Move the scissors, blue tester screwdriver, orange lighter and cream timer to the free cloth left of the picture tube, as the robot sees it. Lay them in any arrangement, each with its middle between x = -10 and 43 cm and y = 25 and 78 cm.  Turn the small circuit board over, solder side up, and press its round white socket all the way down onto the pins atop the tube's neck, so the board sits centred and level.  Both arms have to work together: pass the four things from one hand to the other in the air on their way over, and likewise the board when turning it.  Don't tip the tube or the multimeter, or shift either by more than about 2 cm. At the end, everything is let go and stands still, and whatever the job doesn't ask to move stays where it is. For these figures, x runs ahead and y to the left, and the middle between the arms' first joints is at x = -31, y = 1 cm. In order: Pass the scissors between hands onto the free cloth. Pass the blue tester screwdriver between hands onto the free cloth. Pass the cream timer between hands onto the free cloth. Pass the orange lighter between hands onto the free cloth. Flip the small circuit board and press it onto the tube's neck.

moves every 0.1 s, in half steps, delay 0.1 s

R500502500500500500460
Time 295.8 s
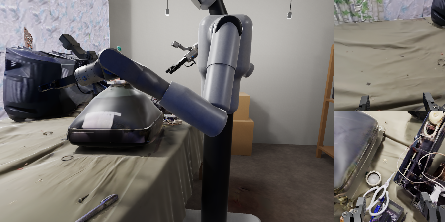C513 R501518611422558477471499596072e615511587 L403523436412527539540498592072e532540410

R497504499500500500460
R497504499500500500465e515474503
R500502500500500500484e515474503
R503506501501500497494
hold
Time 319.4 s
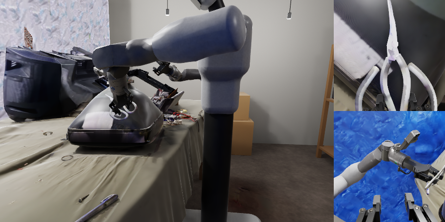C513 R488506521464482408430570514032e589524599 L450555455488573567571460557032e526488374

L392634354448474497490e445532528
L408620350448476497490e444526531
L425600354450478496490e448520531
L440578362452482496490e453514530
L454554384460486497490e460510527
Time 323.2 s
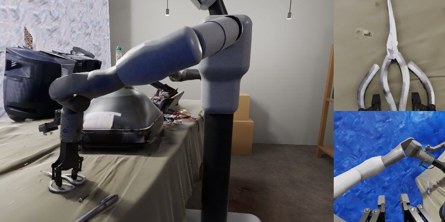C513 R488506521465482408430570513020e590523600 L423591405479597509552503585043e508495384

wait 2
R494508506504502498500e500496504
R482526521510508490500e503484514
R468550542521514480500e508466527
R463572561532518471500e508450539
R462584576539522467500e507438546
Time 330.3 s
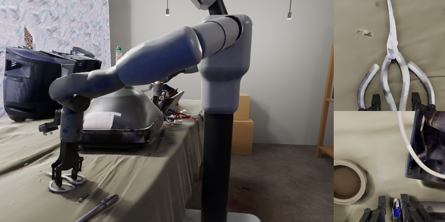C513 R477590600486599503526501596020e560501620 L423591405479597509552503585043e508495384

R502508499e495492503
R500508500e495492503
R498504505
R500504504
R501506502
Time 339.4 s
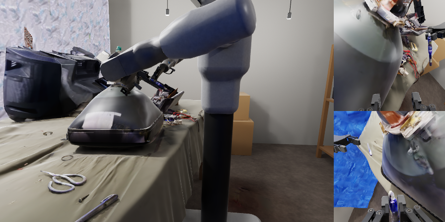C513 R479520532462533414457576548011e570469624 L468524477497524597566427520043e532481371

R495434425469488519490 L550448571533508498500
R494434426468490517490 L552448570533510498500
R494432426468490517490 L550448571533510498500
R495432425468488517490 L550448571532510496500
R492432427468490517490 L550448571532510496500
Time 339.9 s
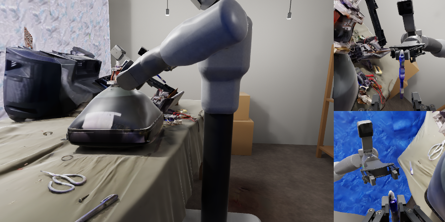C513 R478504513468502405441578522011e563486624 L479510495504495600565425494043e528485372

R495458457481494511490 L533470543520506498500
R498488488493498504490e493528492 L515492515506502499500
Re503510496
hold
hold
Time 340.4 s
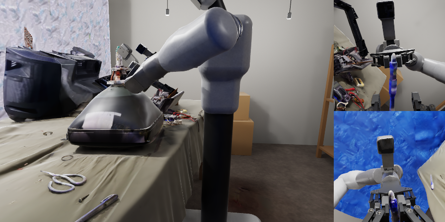C513 R477499508470492405437577513011e559497622 L483506500506486599565425486043e524488374

hold
L500500521503498505500e488512507
L496494555509492513500e471538518
L501486564512492514500e467548523
L506488536507498505500e483528514
L503494510
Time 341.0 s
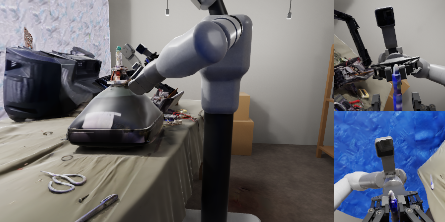C513 R477499508470492405437576513011e559497622 L483505509502481598570431485043e520493376

hold
hold
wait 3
L500500500500500500460
L500500500500500500460
L500500500500500500470
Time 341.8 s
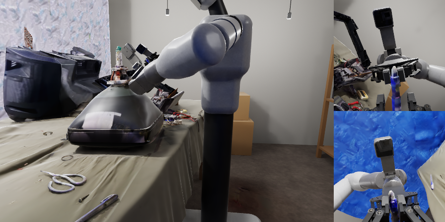C513 R477499508470492405437576513011e559497622 L483505509502481598570431485011e520494377

L500500500500500500489
L500500500500500500490
L498500501500500500490
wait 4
R503500501500500500540
R502500504500500500540
R501500502500500500540
R501500502500500500535
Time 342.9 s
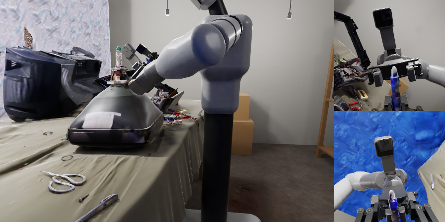C513 R477499508470492405437577513050e559496622 L483505509502481598570431485011e520494377

R501500502500500500522
R498500501502500499512
hold
hold
hold
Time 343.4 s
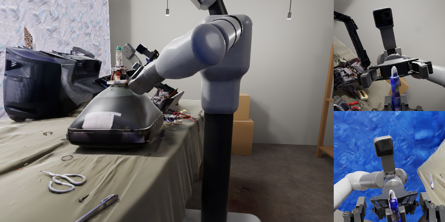C513 R477499508470493405437577514071e559496622 L483505509502481598570431485011e521493376

hold
L493508488493498504490e508490493
L471532455473496513490e524464482
L439554406448492522490e550436470
L408560357432482526490e575426466
L399546328433472523490e589432472
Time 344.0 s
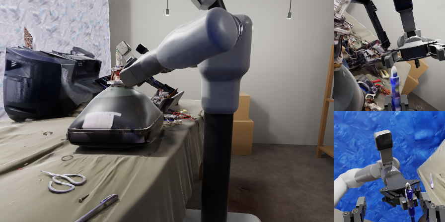C513 R477499508470493405437577514071e559496622 L473515492498514599578439510011e528485373

L412522331443470517490e587450480
L446506381465478510490e560472490
L477498449487490505490e528488496
L496498489
hold
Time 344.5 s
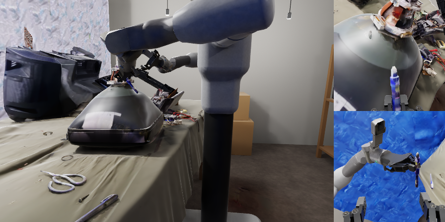C513 R477499508470493405437577514071e559496622 L461518469481540590580452537011e540477369

hold
hold
L492514498498498496490e494502501
L466548491490490490490e472512504
L435594481479484482490e444522510
L418640472467480477490e417530518
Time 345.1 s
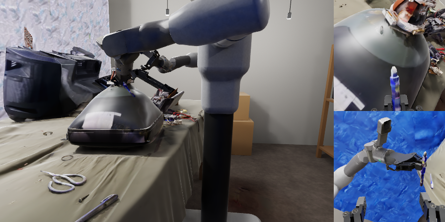C513 R477499508470493405437577514071e559496622 L454527466479548585573451546011e534479371

L412674460456478474490e400532530
L421692448443480472490e389530543
L431692433434484475490e387528555
L443670424430490481490e392522566
L451638415431496486490e403514569
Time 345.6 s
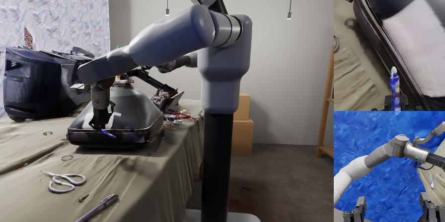C513 R477499508470493405437577514071e559496622 L434574450481588544554471579011e510486381

L457598417438498491490e420508567
L462560432450500496490e441504555
L476530456468502499490e465502535
L490510485487502501490e485500515
L497502495
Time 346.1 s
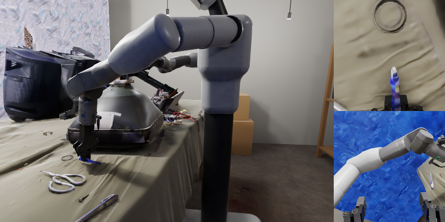C513 R477499508470493405437577514071e559496622 L427588436484598509553500585011e496487392

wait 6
L501506502
L501512502
L502512499
L502510499
L502506499e494488506
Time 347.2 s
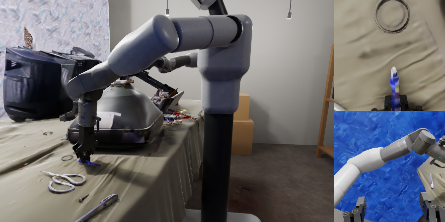C513 R477499508470493405437577514071e559496622 L427590436485598509553501585011e495487393

L502506499e492486507
L499504498
hold
hold
hold
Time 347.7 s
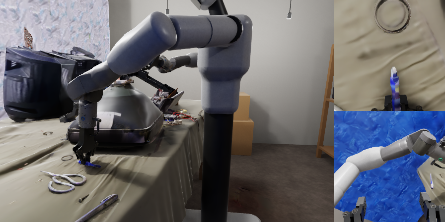C513 R477499508470493405437577514071e559496622 L427590436485598509553501585011e495486394

hold
L500500500502500499515
L500498500500500500515
L499498498500500500512
hold
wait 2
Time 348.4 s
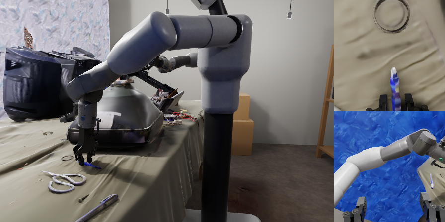C513 R477499508470493405437577514071e559497622 L427591436485598510553500585024e495486394

hold
R502498499e502502499
R503498496498500501500e503510496
R503498494495500503500e505522493
R502496492493502504500e508534489
R499494494493504504500e514544483
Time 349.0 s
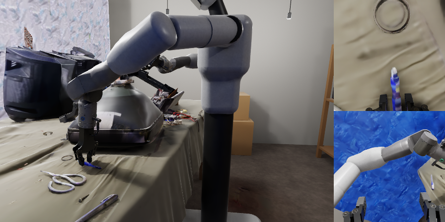C513 R477499507470490405436576513071e561501620 L427590436485598510553500585024e495486394

R497496499492506502500e522552479
R492498507492510502500e532560471
R486502519491516500500e545562466
R478508535491520500500e558560459
R473520554495526498500e570556453
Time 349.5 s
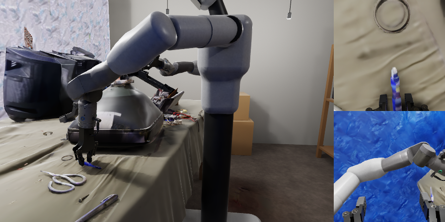C513 R475498511461484409435574515071e570513613 L427590436485598510553500585024e495486394

R468534575497534495500e585550447
R469552592500540491500e596538443
R476570611504544486500e604524436
R487586630510546481500e611508432
R504600644514548476500e612492430
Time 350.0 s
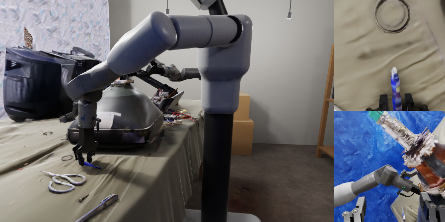C513 R468512535432491428450578538071e592521599 L427590436485598510553500585024e495486394

R524610656520550473500e611476428
R546616659524548469500e606462428
R567614659526544465500e595450432
R586606656528542464500e585442435
R598592645529536466500e574438439
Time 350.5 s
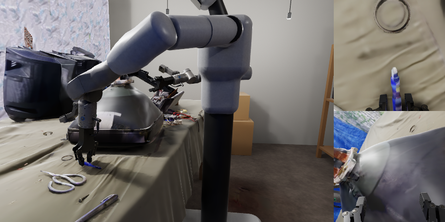C513 R479540574411525462492574567071e615513583 L427590436485598510553500585024e495486394

R606576631527532467500e561438444
R601558613525528470500e548442451
R591544591521522472500e536448462
R570528564516514480500e524462473
R544514538509508488500e514476483
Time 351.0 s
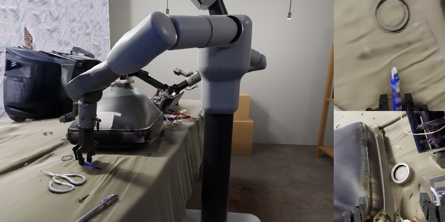C513 R502553600415551489523556579071e627501572 L427590436485598510553500585024e495486394

R519506514504504495500e507490492
R507502505
hold
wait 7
R502512517503504496500e498506501
R511540565515516490500e491524500
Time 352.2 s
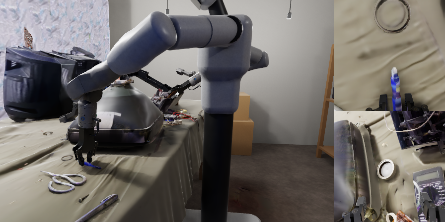C513 R504555603416554492527554580071e627501570 L427590436485598510553500585024e495486394

R525574625526530481500e481546499
R540594665534542475500e471562498
R556600681538548470500e464570497
R567592673536548471500e458572498
R569576647530544472500e458564498
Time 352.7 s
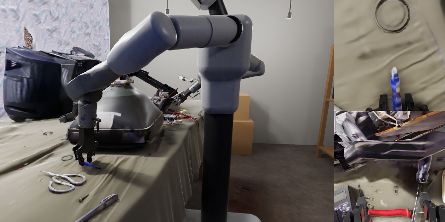C513 R518577644437567539564516575071e622512570 L427590436485598510553500585024e495486394

R559556607524536478500e463552500
R535532560513522486500e475532500
R512516521504508495500e488514500
R500504504
hold
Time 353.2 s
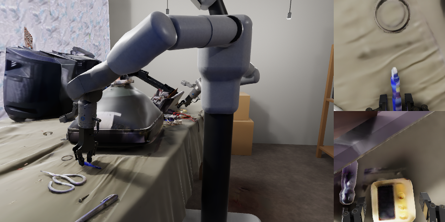C513 R526584659453568557577500563071e616520570 L427590436485598510553500585024e495486394

hold
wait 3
R502508499498498501500
R504512498498494501500
R506514499499492498500
R504512500
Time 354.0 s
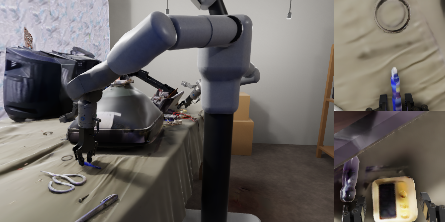C513 R526586658451568554575501566071e617520570 L427590436485598510553500585024e495486394

R503510501
R500508500
R499506503
R498506501
R498506501
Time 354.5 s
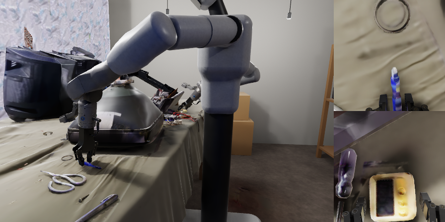C513 R527588658451569554575501566071e617519571 L427590436485598510553500585024e495486394

R498506501
R498504501
R496504502
R496504502
R498504501
